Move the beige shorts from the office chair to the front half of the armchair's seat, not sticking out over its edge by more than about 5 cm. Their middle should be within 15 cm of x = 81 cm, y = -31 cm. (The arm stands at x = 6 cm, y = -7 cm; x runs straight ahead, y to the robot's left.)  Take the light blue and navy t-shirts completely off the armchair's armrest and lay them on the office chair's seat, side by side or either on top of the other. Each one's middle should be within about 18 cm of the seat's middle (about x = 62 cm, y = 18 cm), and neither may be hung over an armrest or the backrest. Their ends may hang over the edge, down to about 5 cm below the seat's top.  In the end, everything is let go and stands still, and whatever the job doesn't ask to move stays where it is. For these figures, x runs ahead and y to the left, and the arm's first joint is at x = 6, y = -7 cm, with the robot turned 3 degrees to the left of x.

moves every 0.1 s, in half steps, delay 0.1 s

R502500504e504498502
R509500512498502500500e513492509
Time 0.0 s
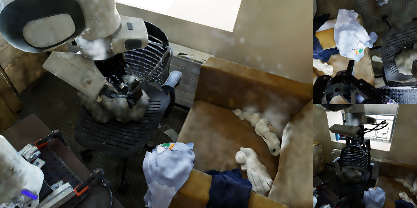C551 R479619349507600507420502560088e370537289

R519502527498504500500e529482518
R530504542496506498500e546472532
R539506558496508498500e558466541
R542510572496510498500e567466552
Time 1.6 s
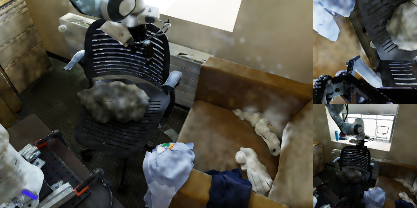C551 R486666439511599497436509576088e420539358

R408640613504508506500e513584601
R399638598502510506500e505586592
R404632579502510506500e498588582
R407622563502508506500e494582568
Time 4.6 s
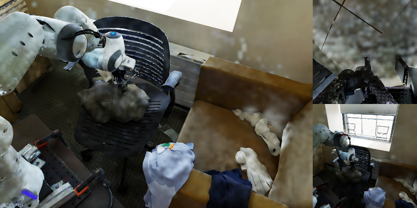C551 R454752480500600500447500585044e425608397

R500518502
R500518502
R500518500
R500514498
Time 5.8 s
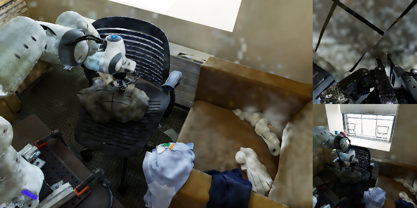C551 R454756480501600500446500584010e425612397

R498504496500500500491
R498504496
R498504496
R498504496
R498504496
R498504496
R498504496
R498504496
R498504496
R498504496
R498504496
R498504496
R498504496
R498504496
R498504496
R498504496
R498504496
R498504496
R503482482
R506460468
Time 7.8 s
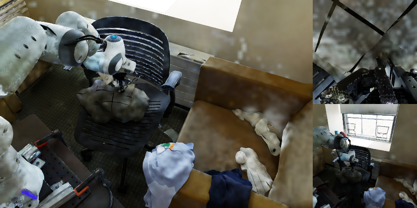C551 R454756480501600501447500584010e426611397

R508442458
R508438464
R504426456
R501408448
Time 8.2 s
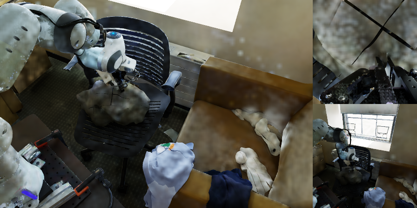C551 R455746472500600500447500585010e427596396

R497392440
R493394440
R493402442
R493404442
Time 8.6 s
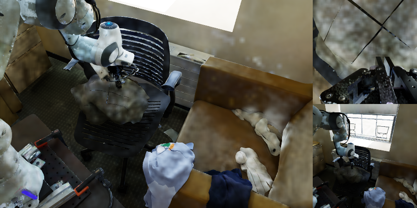C551 R454725460500600500447500585004e426574389

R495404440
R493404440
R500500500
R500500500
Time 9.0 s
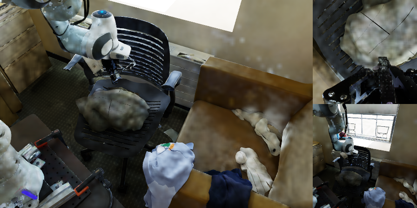C551 R453708449500600500446500584000e424556379

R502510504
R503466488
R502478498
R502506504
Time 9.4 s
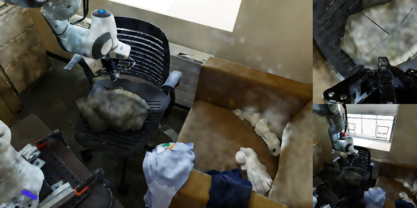C551 R453708449500600500446500584000e424556378

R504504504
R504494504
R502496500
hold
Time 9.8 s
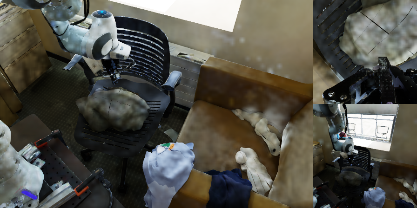C551 R453708450500600501446500584000e424556379

hold
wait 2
R487518511500502500540
R473536523500504500540
R477532521500502500538
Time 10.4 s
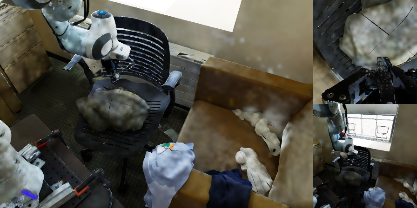C551 R452710451500600500447500585008e424557380

R483526519500502500539
R489518515500504500530
R479526517500504500521
R485520513500502500513
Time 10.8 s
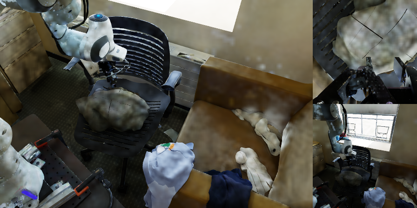C551 R447716454500600500448500586044e423562384

R493514510500502500513
R494512508500502500510
R489516511500502500510
R489514511
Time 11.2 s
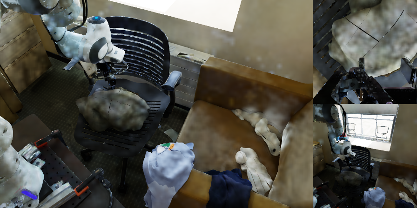C551 R445719456501600500449500586061e422565386

R492510508
R492512506
R492514508
R494510508500502500500
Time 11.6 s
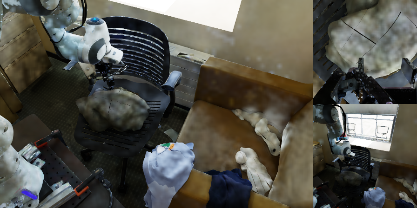C551 R443721457501600500449500586062e421566388

R498506504
hold
hold
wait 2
R511528509500502500493
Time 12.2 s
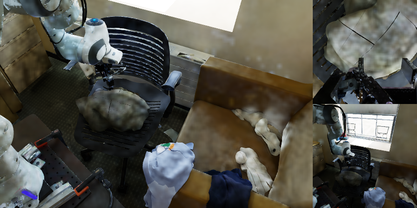C551 R443722458501600500450500587062e421569389

R525552517500502500493
R531564520500500500493
R529560520500500502491
R527556521500500502492
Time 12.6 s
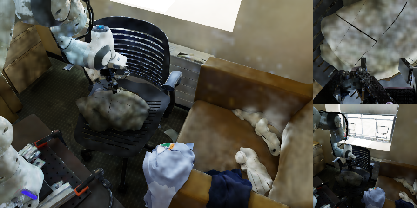C551 R447732460501600500451501587054e423578392

R523556521500500502495
R519560517
R513554513
R506536508
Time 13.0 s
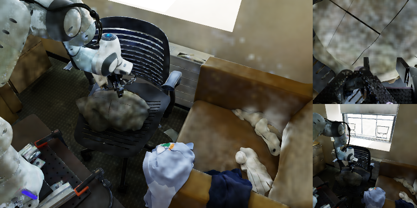C551 R452744463501600500451501587047e426589395

R502528506
R500526504
R500530502
R500520502
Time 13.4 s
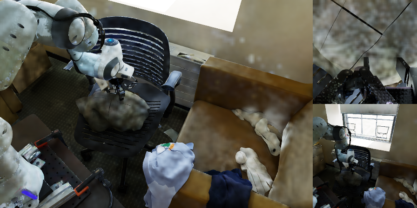C551 R453751464500600499451501587047e427596396

R500510504
R500512502
R500518500
R500518500
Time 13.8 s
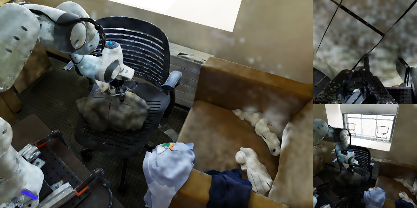C551 R453753464500600500451500587047e427599396

R498518498
R498520498
R498518498
R498514496500500502460
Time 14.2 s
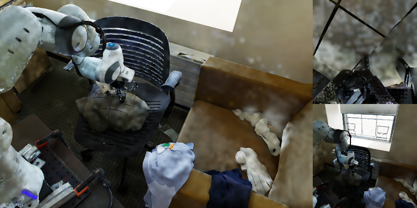C551 R453755465501600500451500587047e427601396

R496510494500500502460
R496510494500500502460
R492510496498500502466
R490510497498500502476
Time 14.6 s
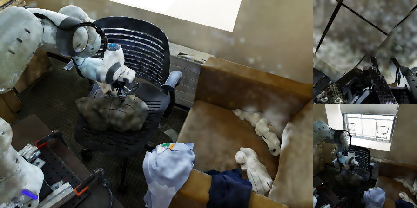C551 R454756465501600500451500587020e428602396

R490510495498500502485
R492510492500500500491
R492510492500500500491
R494510492500500500491
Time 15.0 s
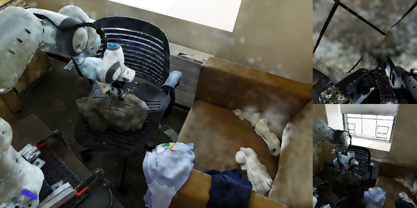C551 R454756465501600500451500587010e428602396

R494508492
R494508492
R494508492
R494508492
R494508492
R494508492
R494508492
R494508492
R494508492
R494508492
R494508492
R494508492
R494508492
R494508492
R494508492
R494508492
R494508492
R497486478
R502462464
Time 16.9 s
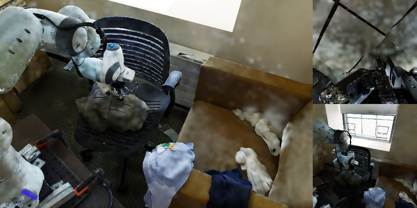C551 R454756465501600500451500587010e428601396

R504442454
R506436462
R500420460
R496402456
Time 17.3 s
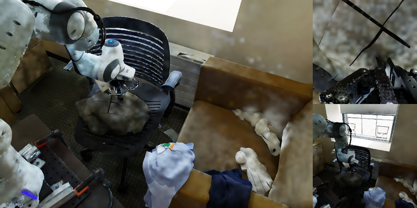C551 R455745457501600500451501587010e428587393

R491384452
R490386454
R490394454
R490394454
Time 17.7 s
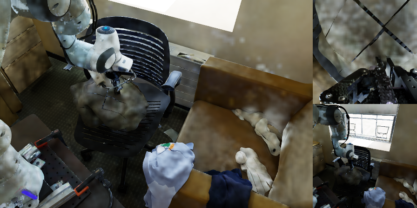C551 R454722448501600500451500587010e426566385

R490390456
R490390456
R494392456
R498392454
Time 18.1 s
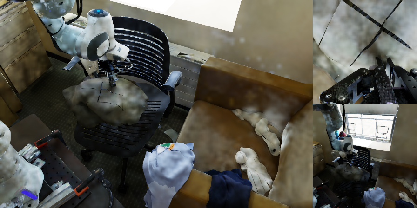C551 R453700440501600500451500587010e421547371

R506392456500502502491
R512392457500504502491
R524396459498508502491
R530398458498512500491
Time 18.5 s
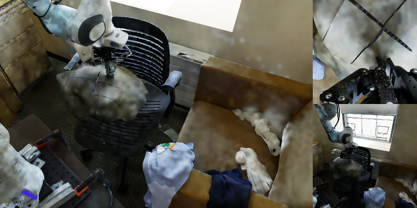C551 R455677431500600500453500588010e415534353

R538400458500514500491
R542402458500514500491
R544404458500514500491
R546402461500512500491
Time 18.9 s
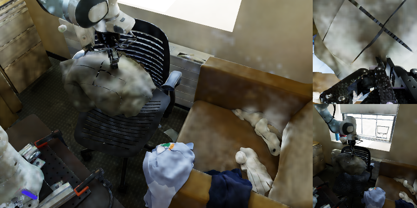C551 R463656423500600500463500593010e409528339

R525442477498506500491
R506484492
R496512504
R502502504
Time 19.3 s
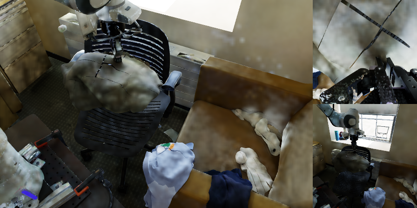C551 R467647419499600499467501594010e406527332

R504492498
hold
hold
hold
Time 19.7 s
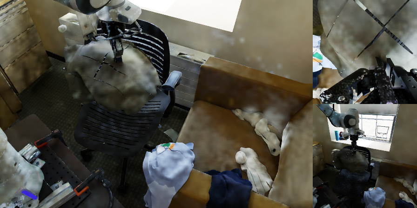C551 R468647419500600499467501594010e406527332

hold
hold
hold
hold
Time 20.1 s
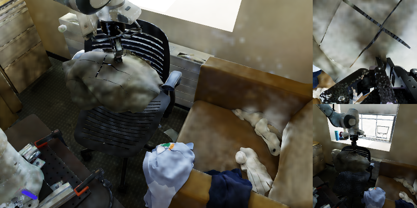C551 R468647419500600499467501594010e406527332

hold
hold
hold
hold
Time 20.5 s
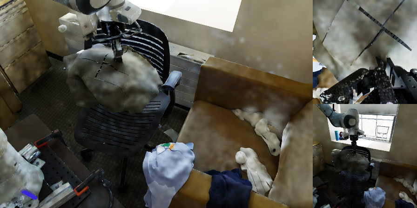C551 R468647419500600499467501594010e406527332

hold
hold
hold
hold
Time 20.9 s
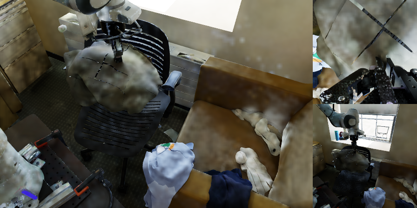C551 R468647419500600499467501594010e406527332

hold
hold
hold
hold
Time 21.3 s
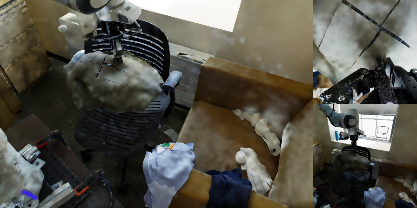C551 R468647419500600499467501594010e406527332

hold
hold
hold
hold
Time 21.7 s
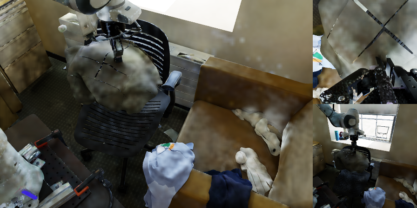C551 R468647419500600499467501594010e406527332

hold
hold
hold
hold
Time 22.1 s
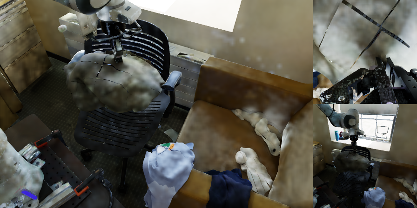C551 R468647419500600499467501594010e406527332

hold
hold
hold
hold
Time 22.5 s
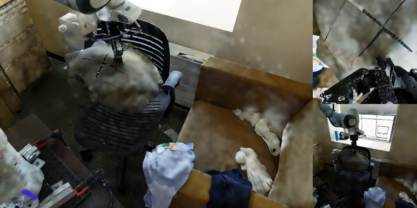C551 R468647419500600499467501594010e406527332

hold
R525496489500506500491
R553490475500510500491
R570486466500512500491
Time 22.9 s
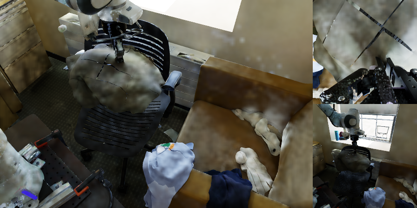C551 R471646417500600499470501595010e406527332

R545490478500508500491
R537492482500508500491
R549492477500510500491
R568488468500512500491
